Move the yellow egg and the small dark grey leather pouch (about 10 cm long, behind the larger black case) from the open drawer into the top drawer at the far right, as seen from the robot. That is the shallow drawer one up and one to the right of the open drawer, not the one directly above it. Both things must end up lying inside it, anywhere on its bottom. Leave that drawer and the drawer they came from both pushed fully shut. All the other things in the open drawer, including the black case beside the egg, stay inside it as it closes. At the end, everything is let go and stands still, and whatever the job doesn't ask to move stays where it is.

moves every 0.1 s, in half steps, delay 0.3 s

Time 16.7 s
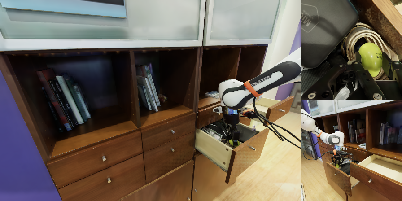C521 R609623387513596476471481406037e642499309

hold
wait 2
R497478505
R495456510
R498420520
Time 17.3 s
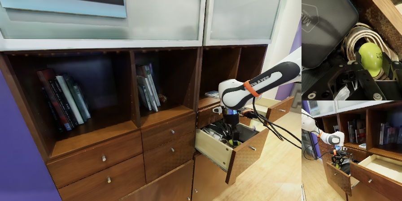C521 R609624387514596476471480406037e642499309

R501392527
R507388527
R512392523505500503490
R511426513504498505490
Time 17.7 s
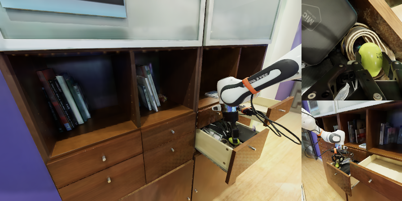C521 R608617389515595474470479407037e642499309

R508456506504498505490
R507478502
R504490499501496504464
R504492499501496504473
